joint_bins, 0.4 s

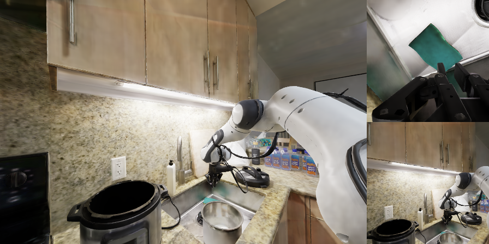R joints -43 52 8 -82 -6 142 -9, 608 -453 147, 13 -7 -99, 42 91 -1, 16. Camera 110 327 588, 71 -71 1, -71 -71 -2

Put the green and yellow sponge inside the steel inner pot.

127 155 131 159 128 127 114 53
